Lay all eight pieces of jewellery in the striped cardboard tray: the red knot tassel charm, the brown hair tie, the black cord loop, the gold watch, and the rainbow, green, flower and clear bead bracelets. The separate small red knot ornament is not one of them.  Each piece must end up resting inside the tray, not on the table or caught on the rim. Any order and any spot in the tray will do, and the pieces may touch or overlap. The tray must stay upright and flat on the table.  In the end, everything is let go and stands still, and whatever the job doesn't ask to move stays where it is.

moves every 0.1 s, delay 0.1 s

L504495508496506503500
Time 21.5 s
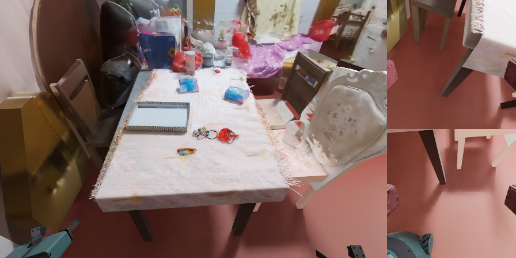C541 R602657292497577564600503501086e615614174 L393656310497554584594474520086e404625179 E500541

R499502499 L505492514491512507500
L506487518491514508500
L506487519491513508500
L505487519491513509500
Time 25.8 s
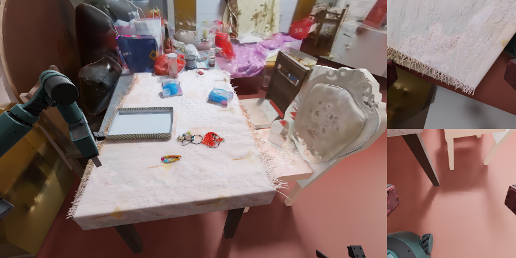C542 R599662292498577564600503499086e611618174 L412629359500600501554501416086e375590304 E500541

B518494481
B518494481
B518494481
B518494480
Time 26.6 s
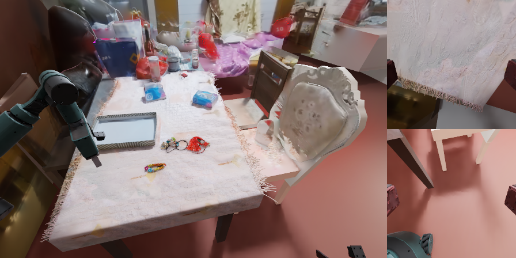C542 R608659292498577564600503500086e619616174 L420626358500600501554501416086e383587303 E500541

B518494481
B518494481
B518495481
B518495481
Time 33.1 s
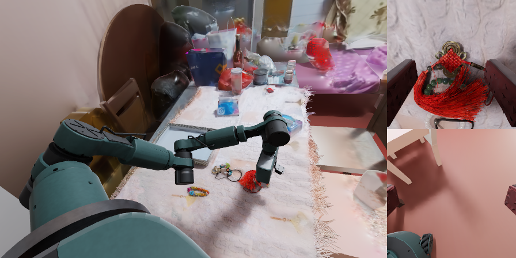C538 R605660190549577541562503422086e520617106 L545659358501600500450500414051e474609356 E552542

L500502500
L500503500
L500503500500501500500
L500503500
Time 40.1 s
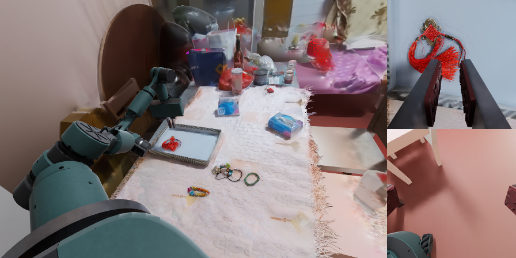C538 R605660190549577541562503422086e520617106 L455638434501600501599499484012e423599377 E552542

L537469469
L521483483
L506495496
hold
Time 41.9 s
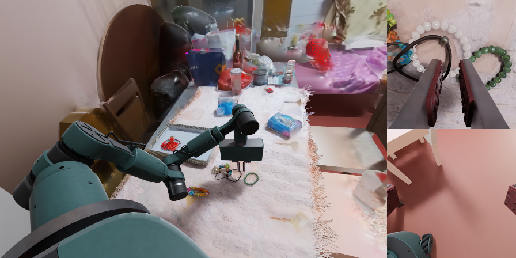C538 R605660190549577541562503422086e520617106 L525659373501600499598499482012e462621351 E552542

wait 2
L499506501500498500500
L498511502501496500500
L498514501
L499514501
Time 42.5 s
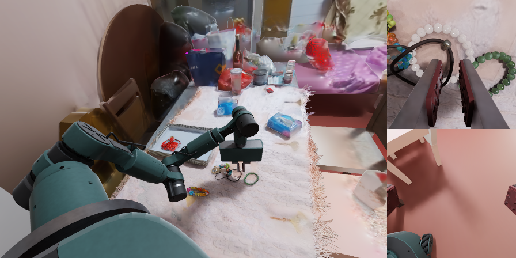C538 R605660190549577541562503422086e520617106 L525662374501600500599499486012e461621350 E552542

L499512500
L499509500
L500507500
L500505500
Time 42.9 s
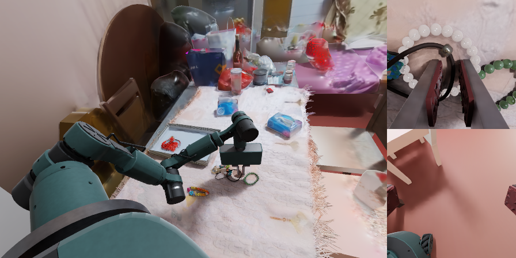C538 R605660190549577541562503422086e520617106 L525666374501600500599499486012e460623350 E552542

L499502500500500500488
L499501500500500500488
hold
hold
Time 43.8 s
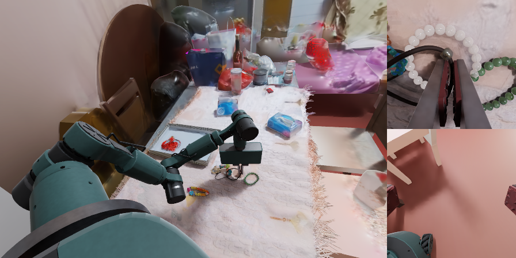C538 R605660190549577541562503422086e520617106 L524661374500600501599500486002e461620352 E552542

L493454515500508500498
L486456527500516500498
L480460537500518500498
L479465541500518500498
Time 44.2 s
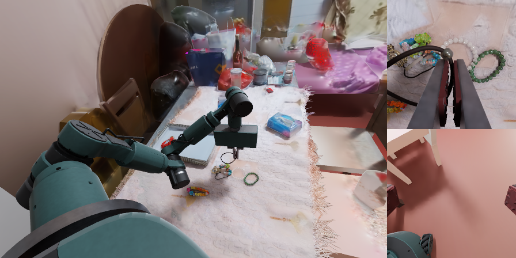C538 R605660190549577541562503422086e520617106 L519642384500600500594500466002e462612361 E552542

L478467543500517500498
L477467543500516500498
L486481525500508500498
L496494507
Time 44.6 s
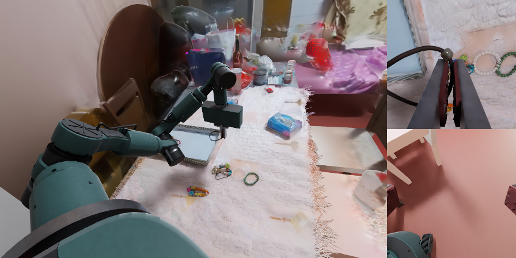C538 R605660190549577542562503422086e520617106 L510630400501600501585500448002e457602371 E552542

hold
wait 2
L501503505500499499498e500501499
L501510519500498498498e500501499
L498520536500497497498e500501499
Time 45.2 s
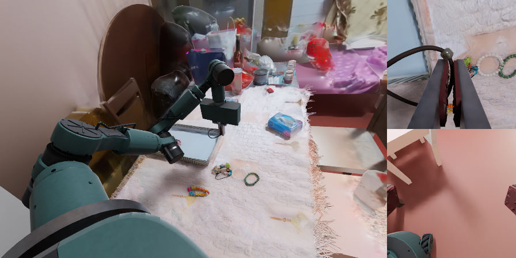C538 R605660190549577541562503422086e520617106 L511632403501600500586499448002e456601372 E552542

L491529549500497498498e500502498
L483537553501498499498e501502498
L475544550e500503497
L468548543500500501498e500503497
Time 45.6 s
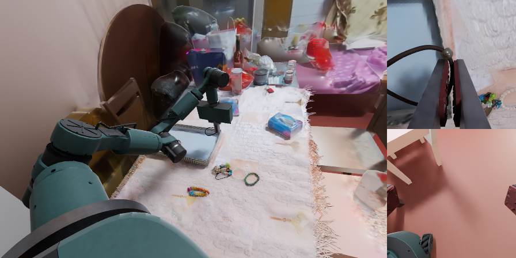C538 R605660190549577541562503422086e520617106 L504648425504600501587497450002e456602371 E552542

L467546532500502503498e501501498
L472538520499503503498e501501498
L483524510e501500499
L494509504e500500499
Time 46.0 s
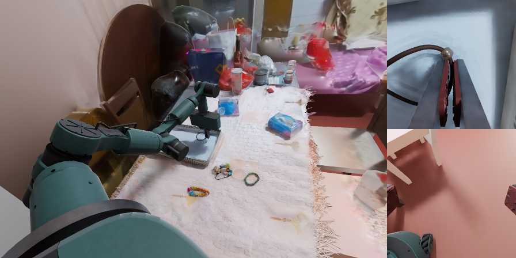C538 R605660190549577541562503422086e520617106 L493663434500600500585500448002e456603370 E552542

L499502501
hold
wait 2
L500503501
L500506501
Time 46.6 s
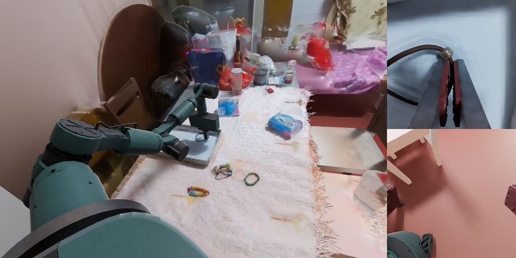C538 R605660190549577541562503422086e520617106 L492665435500600500585500448002e457603370 E552542

L500505500500500501514
L499503500500500501513
L500493500500500500506
L500485500
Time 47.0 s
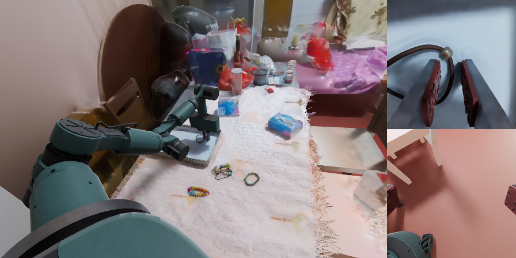C538 R605660190549577541562503422086e520617106 L492665435500600500585500448015e457602371 E552542

L501470499
L501458497
L502455484501508500536
L503457470501517500536
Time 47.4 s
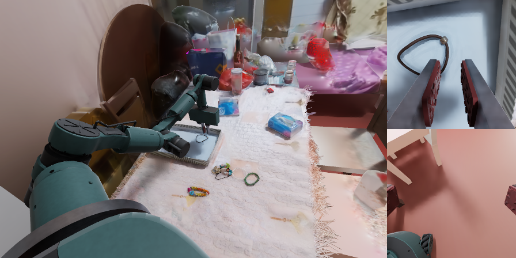C538 R605660190549577541562503422086e520617106 L493648432500600502582501443029e458602370 E552542

L502464459500519500522
L504468455499519500500
L504470453499519501500
L504470452500519500500
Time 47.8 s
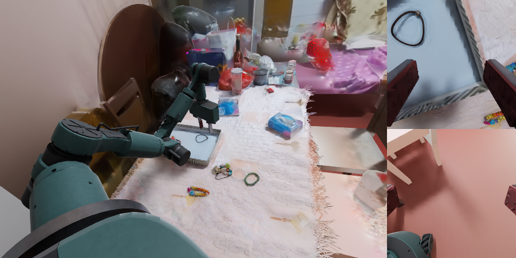C538 R605660190549577541562503422086e520617106 L494633413500600501563501422051e458606367 E552542

L503484472500511500500
L501497493
hold
hold
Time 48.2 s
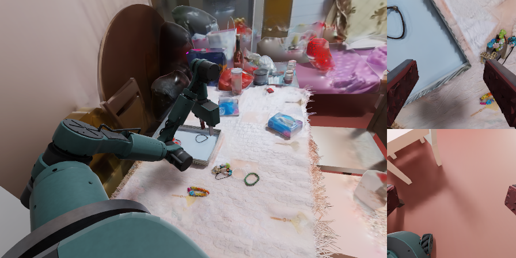C538 R605660190549577541562503422086e520617106 L495629406500600501555500416051e458609365 E552542

hold
L501508498501506500500e493505499
L504528491504523501500e476518496
L507552474505542502500e457529492
L505567451500551502500e446531489
L499566437495548502500e448525489
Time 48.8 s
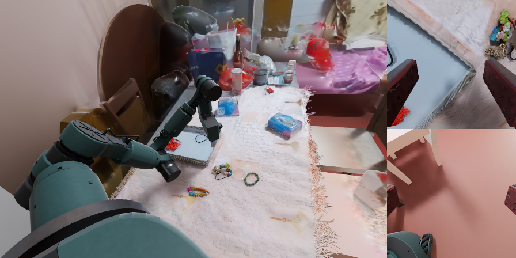C538 R605660190549577541562503422086e520617106 L498648395501600505503505400051e447616362 E552542

L495545449495532501500e464515491
L496519477497512501500e485506496
L498504496
hold
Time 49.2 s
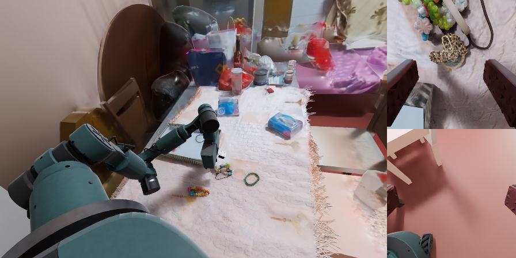C538 R605660190549577541562503422086e520617106 L497659382500600500475500403051e436622360 E552542

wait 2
L501505500500501500500
L502510501500502500500
L501511501
L500511500500501500500
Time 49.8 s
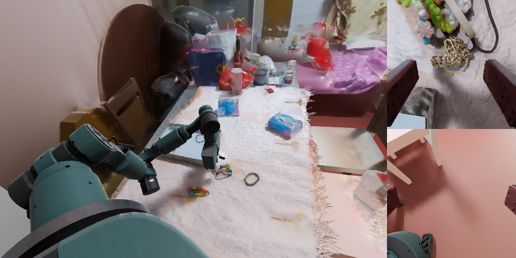C538 R605660190549577541562503422086e520617106 L498662382501600500474500404051e435622359 E552542

L500510500
L500509500
L500507500500500500491
L500505500500500500491
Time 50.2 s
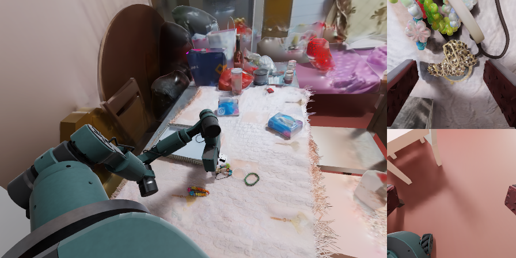C538 R605660190549577541562503422086e520617106 L498666382501600500473501404046e434623359 E552542

L500502500500500500460
L500501500500500500460
L500501500500500500465
L500500500500501500465
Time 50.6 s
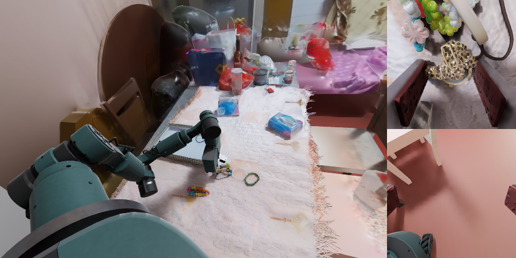C538 R605660190549577541562503422086e520617106 L498666382501600500473501404035e434623358 E552542

L500500500500501500465
L499493500
L500485500
L499470501
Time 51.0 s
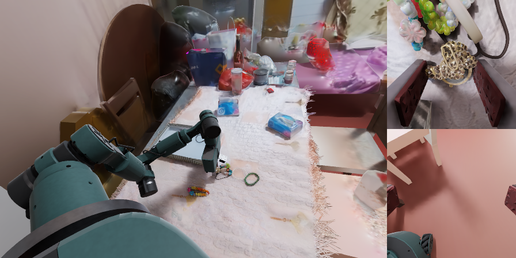C538 R605660190549577541562503422086e520617106 L498664382501600500472500404035e435622360 E552542

L498457503
L489454513500491500490
L479455522500483500490
L486475515501490499490
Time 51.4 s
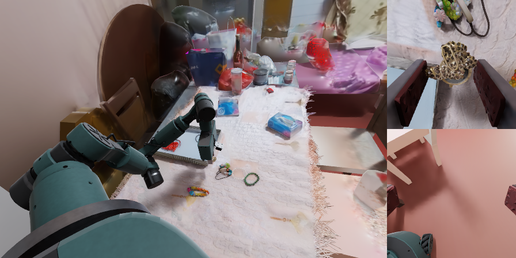C538 R605660190549577541562503422086e520617106 L493646387500600500485500401035e437618363 E552542

L498494503
hold
hold
hold
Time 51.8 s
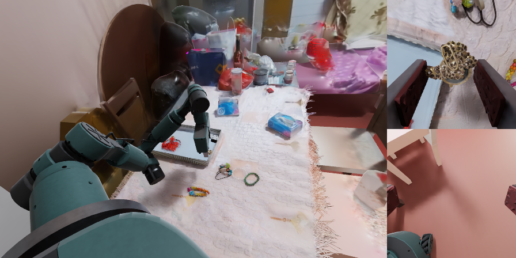C538 R605660190549577541562503422086e520617106 L492644388501600501487501401035e436617364 E552542

L496505508499494500490e498501499
L483517526499478500490e490505495
L466529543499463499490e481510490
L449537550500456500490e477512487
L444536544500460502490e478510487
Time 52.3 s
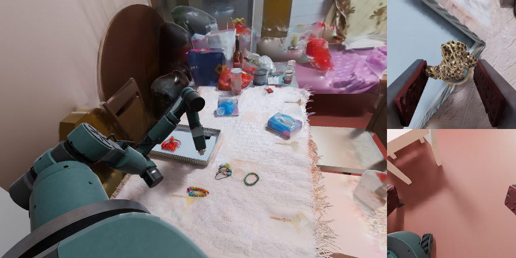C538 R605660190549577541562503422086e520617106 L479654404502600500534500406035e432619361 E552542

L458525527500474502490e486506491
L482510510500490500490e494503496
L497502501
hold
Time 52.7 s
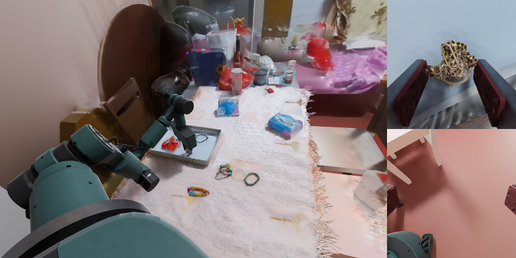C538 R605660190549577541562503422086e520617106 L468661410500600500555500416035e427622359 E552542

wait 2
L500503501
L500506501500499501490
L500508500
L500508500
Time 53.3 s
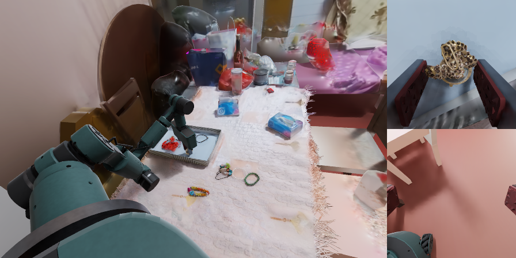C538 R605660190549577541562503422086e520617106 L468662411500600501555500417035e427622358 E552542

L500507500
L500506500
L499504500500500500514
L499503500500501500513
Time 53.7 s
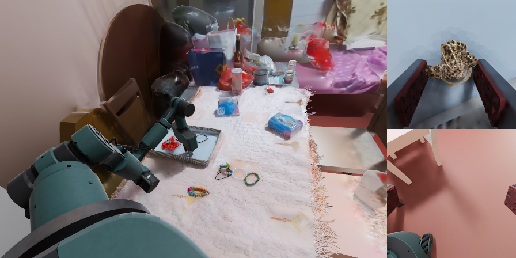C538 R605660190549577541562503422086e520617106 L468665411500600500556500417038e427622358 E552542

L500494500500500500509
L500486500
L502470499
L503457498
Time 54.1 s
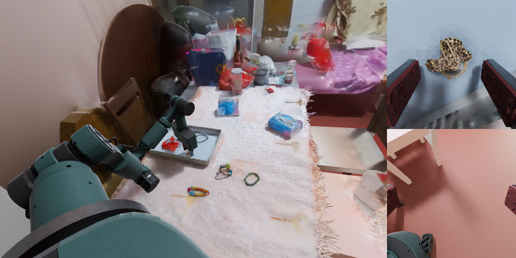C538 R605660190549577541562503422086e520617106 L468659410500600500555500417047e428621360 E552542

L513455489500509500471
L523456480500517500471
L515475487500511500485
L505493497
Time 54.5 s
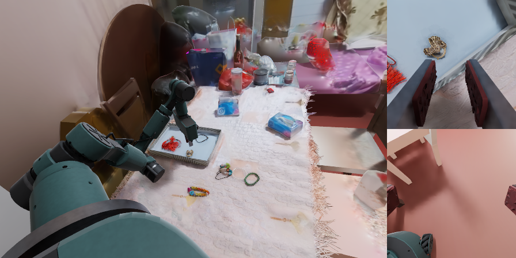C538 R605660189549577541562503422086e520617106 L474642406500600501543501410020e433617364 E552542

hold
hold
hold
L508506493e504505495
L530519474500501501500e518513485
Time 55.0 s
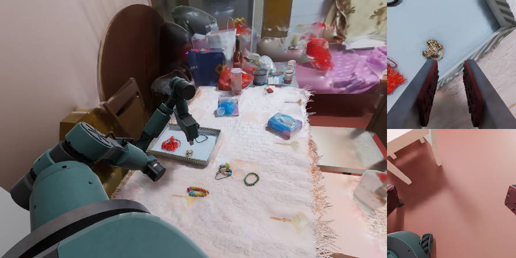C538 R605660190549577541562503422086e520617106 L475643405500600501543501410018e436618362 E552542

L552530452499502502500e532521473
L565530438499504500500e539523465
L560520441500503498500e536518466
L542510457500502498500e525511476
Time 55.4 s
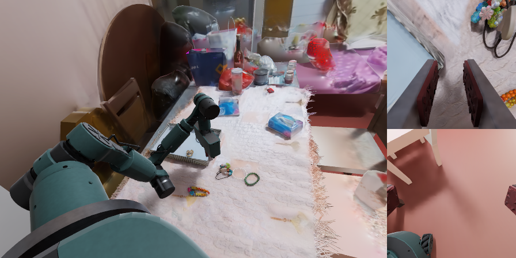C538 R605660190549577541562503422086e520617106 L497653385499600500540500408018e446624354 E552542

L517503482e510504490
L503501497
hold
hold
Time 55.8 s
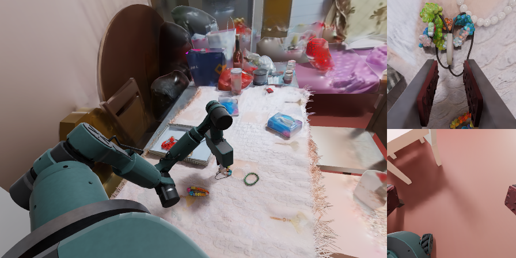C538 R605660190549577541562503422086e520617106 L504655377500600500539500408018e451626348 E552542

hold
L500504501
L499508501501500500500
L498509500
L498510500
L499510501
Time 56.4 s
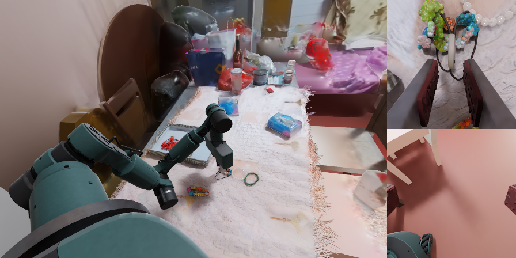C538 R605660190549577541562503422086e520617106 L504658377501600501539500408018e450627348 E552542

L500509500
L500509500
L500509500
L499507500500500500492
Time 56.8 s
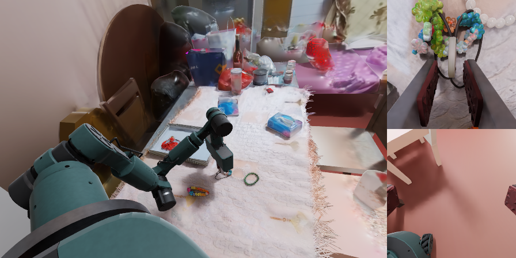C538 R605660190549577541562503422086e520617106 L504662377501600501539500408018e449628347 E552542

L499505500500500500492
L500502500500500500486
L500501500500500500488
hold
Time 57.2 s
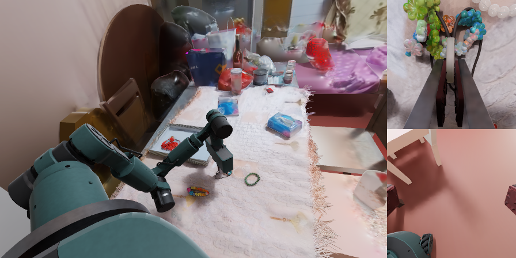C538 R605660190549577541562503422086e520617106 L504663377501600501539500408003e448629346 E552542

hold
hold
hold
L500492500
L500485500
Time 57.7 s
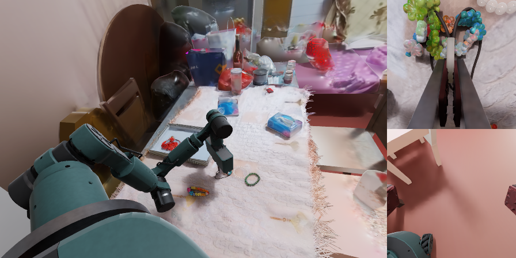C538 R605660190549577541562503422086e520617106 L504663377500600501539500408002e449628347 E552542

L500470501
L499457503
L495454517500509499498
L491455529500517499498
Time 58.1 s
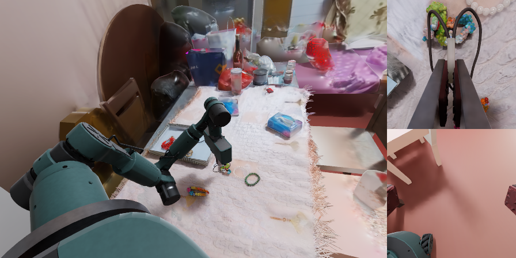C538 R605660190549577541562503422086e520617106 L503647380501600500533500405002e452623352 E552542

L493474520501510500498
L499493506
hold
hold
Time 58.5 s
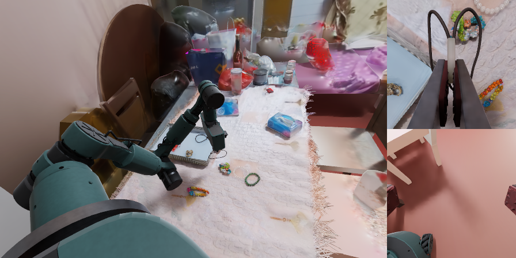C538 R605660190549577541562503422086e520617106 L501640386501600502525501403002e453618359 E552542

hold
L499502505e499498502
L498506518499502501498e496495507
L495511534499504501498e492490513
L490514548500505501498e488487517
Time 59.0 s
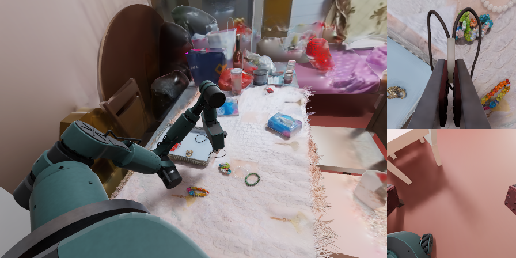C538 R605660190549577541562503422086e520617106 L500644393500600500521500402002e451616361 E552542

L484516556500506501498e486485519
L479515556500505500498e486484518
L476514553500503499498e486485516
L480510541501503499498e489488512
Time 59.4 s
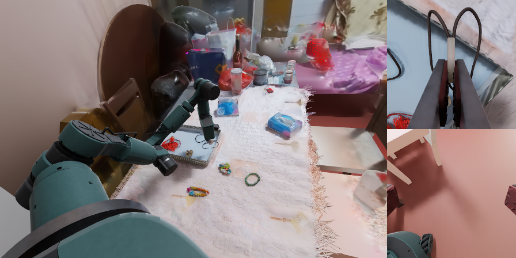C538 R605660190549577541562503422086e520617106 L492651416499600500512500401002e446611368 E552542

L486505526e493492508
L494502510e497497503
hold
hold
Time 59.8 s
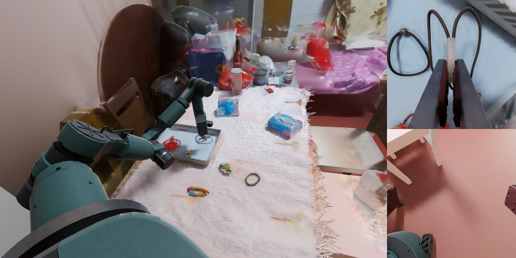C538 R605660190549577541562503422086e520617106 L488652422500600501511501401002e444608371 E552542

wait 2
L500504500
L500509500499500499498
L500511500
L500511499
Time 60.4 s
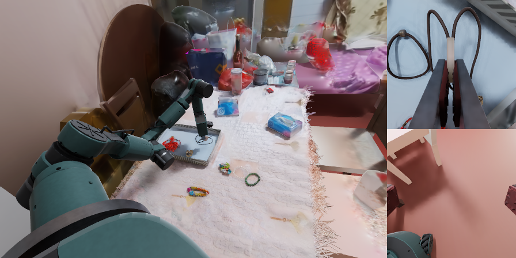C538 R605660190549577541562503422086e520617106 L488654423501600500511500401002e443609370 E552542

L500511499
L500511500
L500511500
L500511500
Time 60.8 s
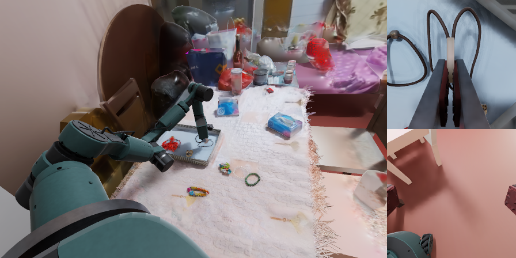C538 R605660190549577541562503422086e520617106 L489659423501600500512500401002e443610369 E552542

L500509500
L499507500
L499505500500501500514
L500503500500500500514
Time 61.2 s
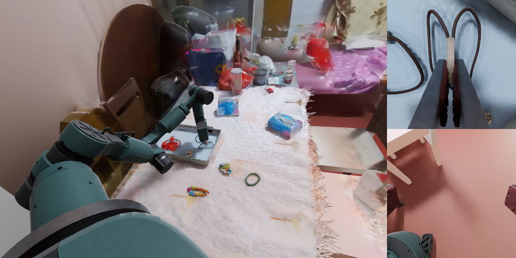C538 R605660190549577541562503422086e520617106 L488662423501600500511500401008e443611369 E552542

L500494500500500500507
L500485499
L500470499
L501458498
